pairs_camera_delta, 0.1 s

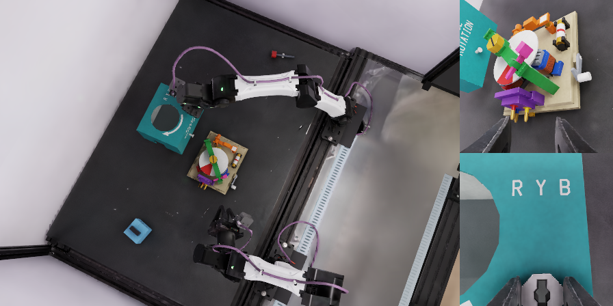R -149 -176 1271, -53 -6 85, 41 -89 19, 25. L -16 189 1226, -3 -78 62, 73 41 55, 27. Camera 1369, 0 -22 -98

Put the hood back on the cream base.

R: position x=+0 y=-3 z=-4 rotation rx=+0.1 ry=-0.9 rz=+0.8 grip=-25 | L: position x=+0 y=+0 z=+0 rotation rx=+0.0 ry=-0.1 rz=+0.0 grip=-1
